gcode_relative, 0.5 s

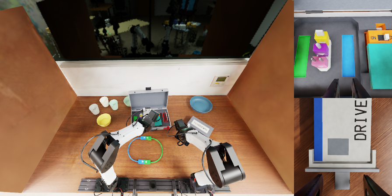R 277 -234 40, 28 -26 -92, -66 -75 1, 41. L 387 41 132, 69 5 -72, 8 -100 1, 15. Camera -75 20 878, 68 2 -74, 1 -100 -2

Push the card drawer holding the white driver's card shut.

T1 G91 G1 X-0.3 Y0.1 Z-0.3 A0.0 B0.0 C0.0 S6.8
T2 G91 G1 X0.0 Y0.0 Z0.0 A0.0 B0.0 C0.0 S14.2
